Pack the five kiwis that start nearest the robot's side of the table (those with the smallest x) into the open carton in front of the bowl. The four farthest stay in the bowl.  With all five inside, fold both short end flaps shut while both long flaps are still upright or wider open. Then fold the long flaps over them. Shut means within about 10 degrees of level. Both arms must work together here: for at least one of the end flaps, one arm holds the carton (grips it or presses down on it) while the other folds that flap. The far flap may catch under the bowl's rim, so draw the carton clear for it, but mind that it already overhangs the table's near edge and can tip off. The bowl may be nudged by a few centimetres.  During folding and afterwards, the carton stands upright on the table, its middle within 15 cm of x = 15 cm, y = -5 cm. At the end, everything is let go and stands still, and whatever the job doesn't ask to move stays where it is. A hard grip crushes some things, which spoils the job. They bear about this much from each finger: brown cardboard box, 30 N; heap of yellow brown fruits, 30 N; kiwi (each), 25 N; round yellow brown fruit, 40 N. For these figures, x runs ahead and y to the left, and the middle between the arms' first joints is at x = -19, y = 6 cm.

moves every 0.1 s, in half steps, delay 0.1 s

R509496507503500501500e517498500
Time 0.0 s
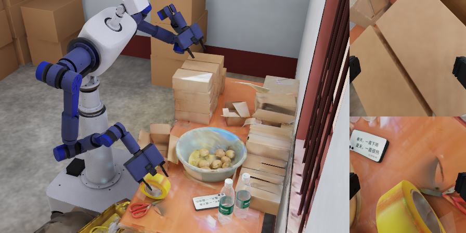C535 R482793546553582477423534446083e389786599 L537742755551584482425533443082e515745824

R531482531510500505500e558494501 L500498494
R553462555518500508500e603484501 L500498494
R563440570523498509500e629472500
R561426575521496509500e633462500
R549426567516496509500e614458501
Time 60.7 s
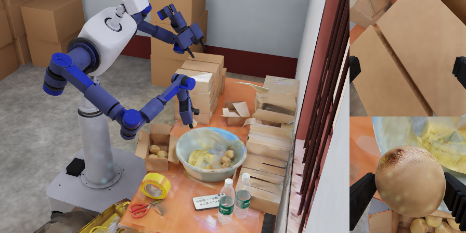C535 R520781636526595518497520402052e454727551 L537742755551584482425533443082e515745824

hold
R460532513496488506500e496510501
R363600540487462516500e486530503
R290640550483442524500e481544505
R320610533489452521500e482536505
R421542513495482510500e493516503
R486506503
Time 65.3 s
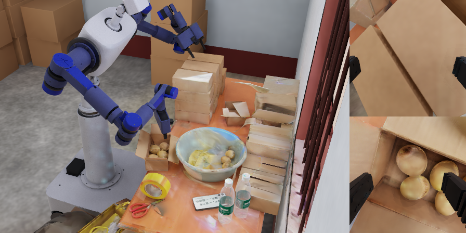C535 R486799641506599515529512405059e450730549 L537742755551584482425533443082e515745824

R499476492
R500486496
R501496497
hold
hold
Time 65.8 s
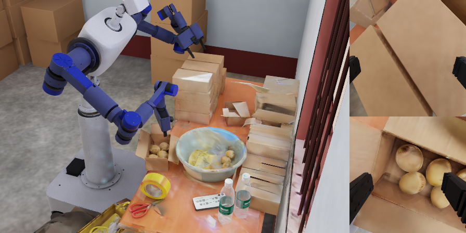C535 R486796640506599515529512405059e449728546 L537742755551584482425533443082e515745824

hold
R496500478499504503500e493496488
R488500423493516505500e472484451
R475498362488530507500e445470412
R459494327484538508500e421458393
R447488323484540508500e408452394
R449484355488534507500e414456415
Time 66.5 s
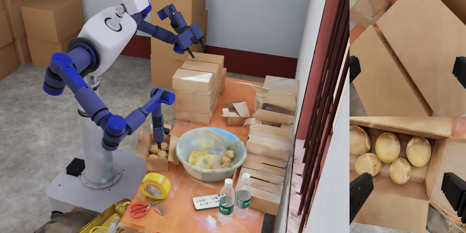C535 R477794605502600503501503400059e437721529 L537742755551584482425533443082e515745824

R466488410493522505500e442472449
R486494465496508501500e476488481
R497498493
hold
hold
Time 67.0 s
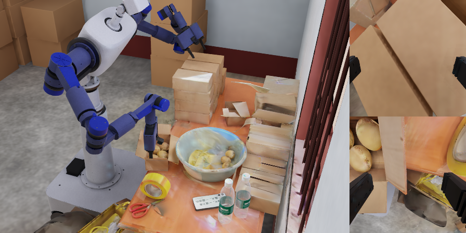C535 R472792594500600500492500400059e427716520 L537742755551584482425533443082e516745824

hold
L501502497499500503500e499498503
L499506487495496508500e502492506
L499510475489492517500e508482510
L500512466484488525500e510474515
L497510458479482534500e513466518
L491506454475476542500e514460520
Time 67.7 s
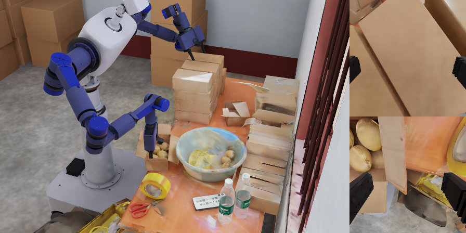C535 R472792594500600499492500400059e427716520 L536745748538589476426514435082e517741826

L488498451473472547500e513456523
L484484448471466554500e511454524
L487468449469462559500e511454524
L490450450468460557500e506456526
L493436453469458559500e504458526
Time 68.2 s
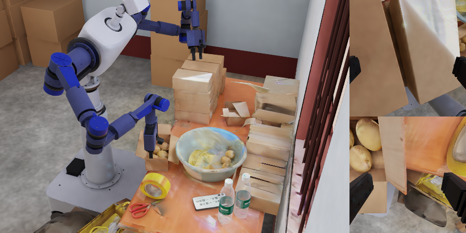C535 R472792594500600499492500400059e427716520 L532741734503590457457462418082e520730832

L501426457470460556500e500462523
L506424466474464551500e500468522
L509428473478470543500e498474518
L508442482482478532500e497482514
L505466490489488517500e497490508
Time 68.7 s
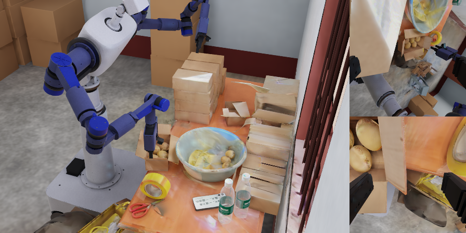C535 R472792594500600499492500400059e427716520 L533721724481571432513433427082e520721838

L503488497496496506500e499496503
hold
hold
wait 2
L499504492e506500493
L495518470504502505500e520500473
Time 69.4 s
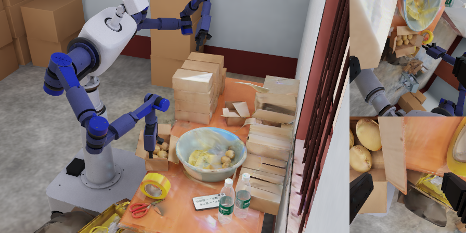C535 R472792594500600499492500400059e427716520 L534719724480569430516432428082e521720837

L485536439510506509500e538500447
L475552413513508512500e550498423
L462566390518510513500e558496401
L448580376523510510500e560492378
L431592370529512508500e559484357
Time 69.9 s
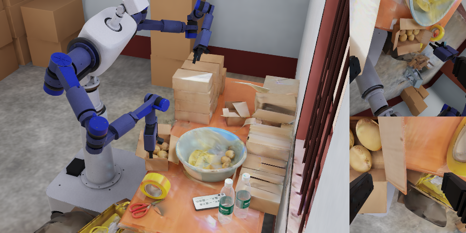C535 R472792594500600499492500400059e427716520 L526736699468576443518446418082e532719815

L417604373533514502500e549476344
L408614383536514495500e537468334
L404618395536514488500e521462327
L407618414535514480500e503458330
L419616435533514474500e489456337
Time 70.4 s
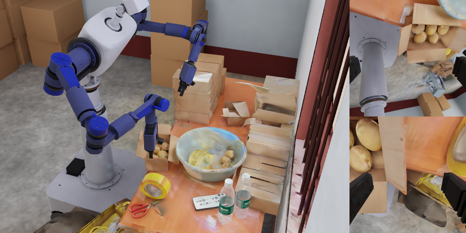C535 R472792594500600499492500400059e427716520 L502767670469592476507476403082e540711774

L432612451529514470500e474458349
L449600468525512469500e466460367
L466584479518510469500e462464388
L480566486513508473500e462472412
L488546492509506479500e469480435
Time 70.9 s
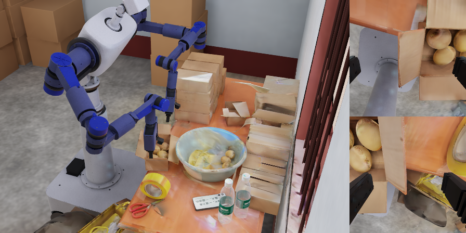C535 R472792594500600499492499400059e427716520 L490792662494600498494498400082e534702742

L496526495506504487500e479488463
L499508496e492496486
hold
hold
hold
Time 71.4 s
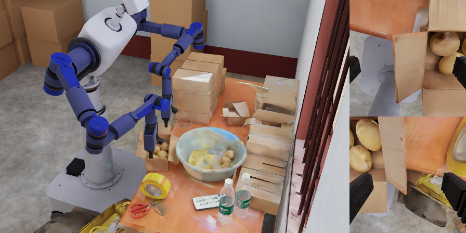C535 R472792594500600499492499400059e427716520 L490795661499600500493500400082e531700734

hold
R500506494500500500481 L501512502500500500486
R499512487500500500481 L501522502500500500486
R498514484501500502473 L500526500500500500480
R496514484503500501479 L502526499500500500484
R496514484502500499475 L502526499500500500489
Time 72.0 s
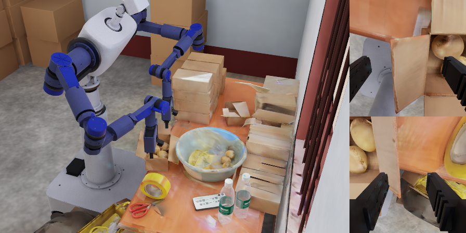C535 R472794591500600500492500400025e425716518 L491800661500600500493500400057e530702734

R498514484500500500482 L499526498500500500494
R498508490500500500493 L499520492500500500492
L498512484500500500494
L498496484500500500489
L497482486500500500490
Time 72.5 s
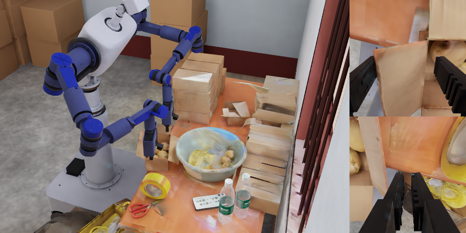C535 R472796589500600500492500400006e423717517 L491804659500600500493501400046e529705732

L497482482500500500483
L498482479500500500486
L498496484500500500486
L498510488500500500491
L498518494500500500495
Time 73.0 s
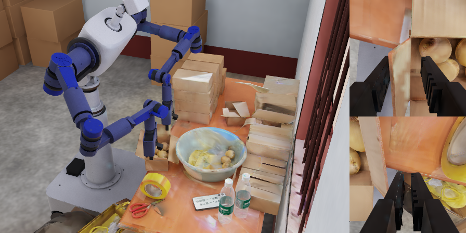C535 R472796589500600500492501400006e423717517 L490802654500600500493500400022e527704729

L499524498
L500526500
L500526500
L500528500
L498528501
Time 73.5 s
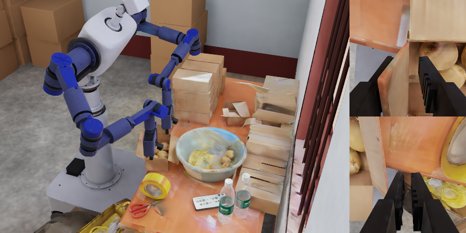C535 R472796589500600500492501400006e422717517 L490808654500600500493500400020e526707728

L498526501
L500526500
L500516500500500500485
L498504501500500500485
L500500500500500500495
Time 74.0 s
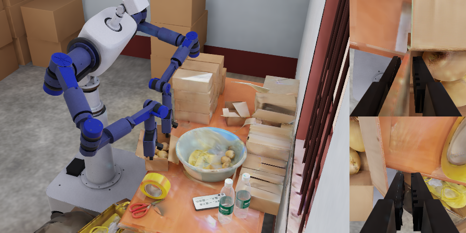C535 R472796589500600500492501400006e423717517 L490813654500600500493500400004e525710728

hold
hold
hold
R498500511500506500500 L507500506500506500500
R496500523500510500500 L515500511500512500500
R494500528500510500500 L518500514500512500500
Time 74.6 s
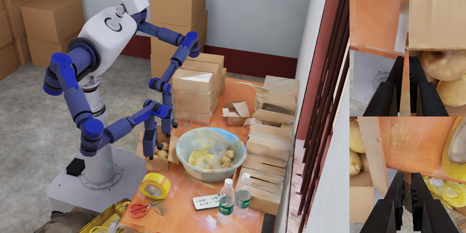C535 R472796590500600500488500401006e423717518 L491813654500600500490500401003e525710728

R493502526500512500500 L518500514500512500500
R493502526500510500500 L518500514500512500500
R493500526500510500500 L518500514500512500500
R494500528500512500500 L518500513500512500500
R494502528500510500500 L518500513500512500500
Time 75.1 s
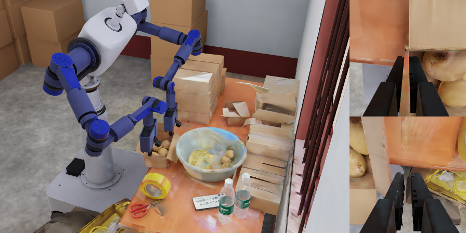C535 R470797598500600500476500403006e428720521 L496813658500600500477500403003e528709733

R493502526500510500500 L516500513500512500500
R493500526500512500500 L516500513500512500500
R494500528500510500500 L518500513500512500500
R493500526500510500500 L518500513500512500500
R493500526500510500500 L518500513500512500500
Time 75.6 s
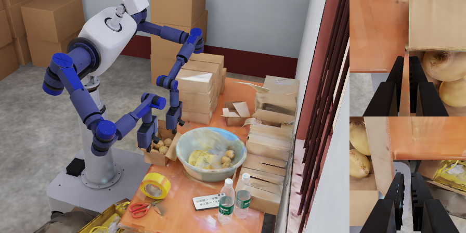C535 R468797605501600500466500406006e432724526 L500813662499600500466500406003e531709737

R494502528500510500500 L517500511500512500500
R494502528500512500500 L515500511500512500500
R493500526500512500500 L515500511500512500500
R493500526500510500500 L515500511500512500500
R493500526500510500500 L515500511500512500500
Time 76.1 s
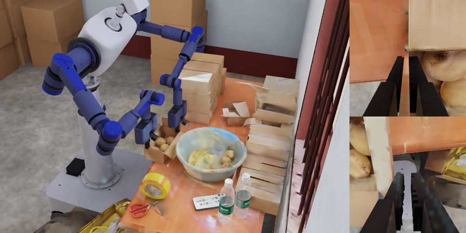C535 R466797612501600500456500410006e436727531 L504813665499600500455499411003e533708740

R493500526500510500500 L517500511500512500500
R494502528500510500500 L517500511500512500500
R494502528500510500500 L515500511500512500500
R494500528500510500500 L515500511500512500500
R493500526500512500500 L515500511500512500500
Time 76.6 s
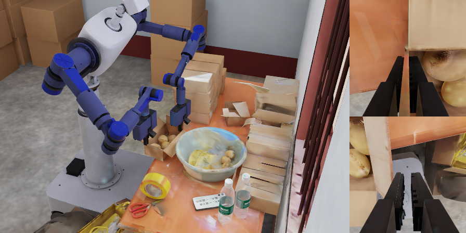C535 R464798619501600500447500415006e439731536 L508813667500600500445499416003e535707744

R493500526500512500500 L514500509500512500500
R496500517 L508500505500506500500
R497500514500504500500 L508500505500506500500
R496502517500508500500 L511500506500508500500
R496502517500506500500 L509500507500508500500
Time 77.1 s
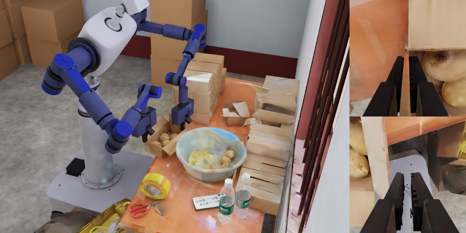C535 R463798625501600500440500420006e442734541 L511813669499600500439499421003e536707746

R496500517500506500500 L508500505502508499500
R495500515500506500500 L508500505502506499500
R497500514500506500500 L507500506500506500500
R498500511 L506500504500506500500
R498500511500504500500 L506500504500506500500
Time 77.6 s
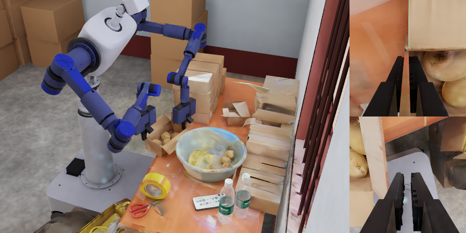C535 R462798628501600500437500423006e443736544 L513813671499600500434500425003e536706747

R497500510500506500500 L504500505500506500500
R497500510 L506500504
R497500510500502500500 L505500502500504500500
R497500508500504500500 L503500503500506500500
R498500507 L503500503
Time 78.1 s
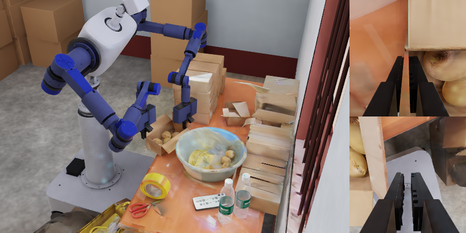C535 R461798631501600500433500425006e444737546 L514813672499600500431500428003e537706748

R500500504 L503500501
R498500505501502502500 L503500503500504500500
R498500505500504500500 L503500503
R498500505
R500500504 L503500501500502500500
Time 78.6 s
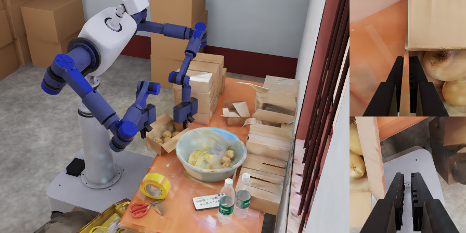C535 R461798632501600500432500427006e445738548 L515813672499600500430500429003e537706749

R500500504501502502500
R500500504 L503500501500504500500
R498500505500502500500 L503500503
R498500505
R500500504500502500500 L503500501500504500500
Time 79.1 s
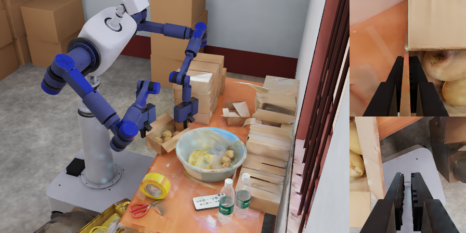C535 R460798633500600500431500428006e445738549 L515813672499600500429499430003e537706749

R500500504 L503500501
R498500505500502500500 L503500501
R499500503 L503500501
R501500502
hold
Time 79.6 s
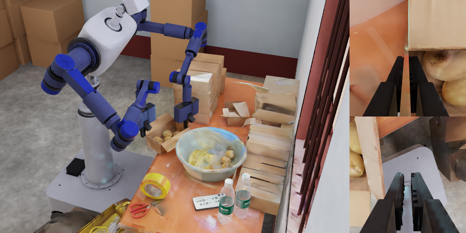C535 R460798634500600500430500428006e445739550 L516813673499600500427499431003e537706750

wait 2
R497510503500502500500
R494520507500504500500
R491524510
R491524510500502500500
R496520512
R501518515500502500500
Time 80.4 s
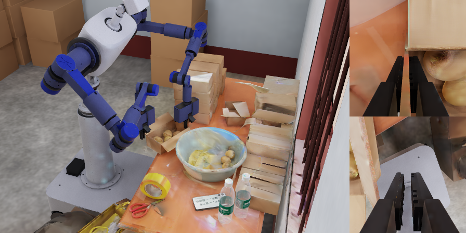C535 R459804637500600500428500430006e445742552 L516813673499600500427499431003e537706750

R508504516
R513492517
R515486516
R516486515
R517488517
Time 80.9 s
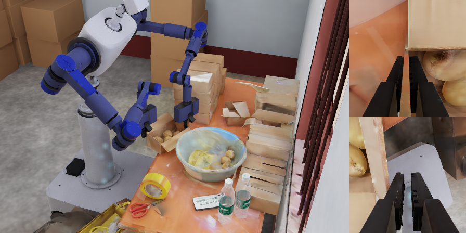C535 R461803640500600500428500431006e446743556 L516813673499600500427499431003e537706750

R518490519
R518494519
R518496519
R518500519
R520502518
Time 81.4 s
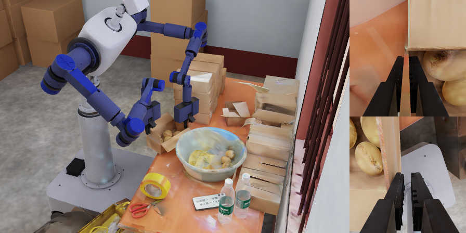C535 R466801646500600500428500431006e450742561 L516813673499600500427499431003e537706750

R517506517
R517508517
R517512517
R515514518
R514516514
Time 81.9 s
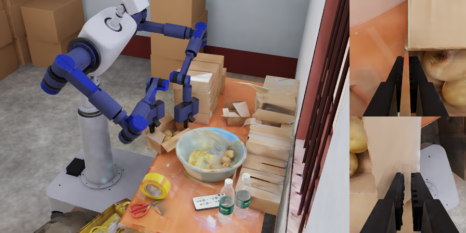C535 R472804650500600500428500431006e452742566 L516813673499600500427499431003e537706750

R511518513
R508522510
R508524510
R507524506
R504524505
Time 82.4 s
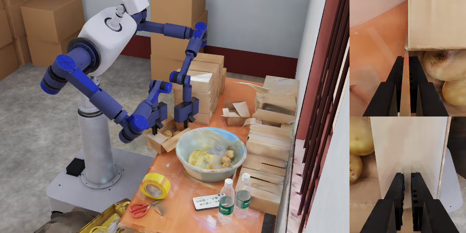C535 R474809652500600500428500431006e452744569 L516813673499600500427499431003e537706750

R501516502
R500492500
R500478500
R500474500
R500472500
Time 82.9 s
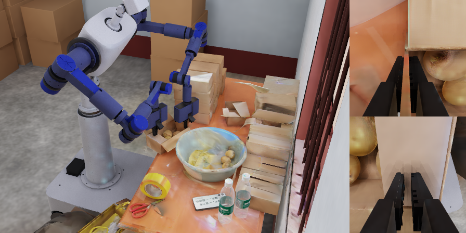C535 R474808652500600499428500431006e452744569 L516813673499600500427499431003e537706750

R501472502
R501472502
R500474500
R500474500
R500484500
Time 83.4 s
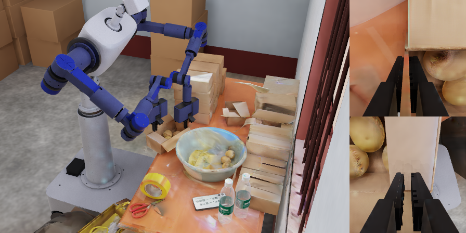C535 R474801653500600499428500431006e454741569 L516813673499600500427499431003e537706750

R500496500
hold
hold
R488500513e504498509
R456498542e511496530
R423498568e520492552
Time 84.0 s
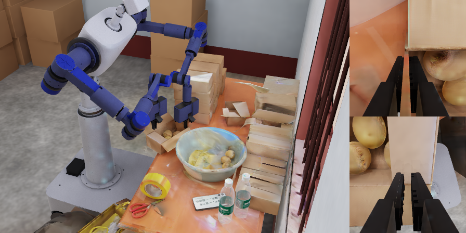C535 R470800657500600499427500432006e455740573 L516813673499600500427499431003e537706750

R408498574e522488562
R412498561e520488559
R442498537e512492538
R478498515e505496518
R497500503
